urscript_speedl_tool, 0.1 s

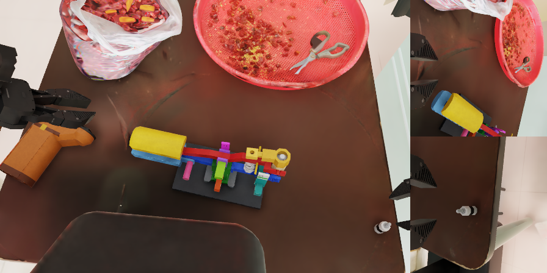R 402 697 182, -49 87 0, 2 1 -100, 50. L -261 641 390, 68 67 31, 42 0 -91, 30. Camera 819, 0 89 45, 100 0 0

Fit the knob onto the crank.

speedl(in_tool([0.047, 0.017, 0.036, 0.00, 0.00, 0.00]), a=5) # right
rq_move(137) # right
speedl(in_tool([0.000, 0.000, 0.000, 0.00, 0.00, 0.00]), a=5) # left
rq_move(182) # left
